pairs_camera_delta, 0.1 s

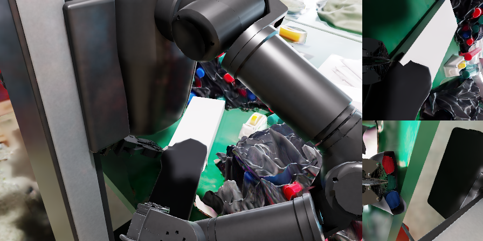R -44 250 836, 5 24 97, -95 -27 12, 0. L -62 96 1081, 76 24 61, 44 50 -74, 1. Camera 716, 0 -82 -57

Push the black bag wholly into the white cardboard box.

R: position x=+1 y=-2 z=+2 rotation rx=+1.8 ry=+0.4 rz=+0.3 | L: position x=+0 y=+0 z=+0 grip=-1
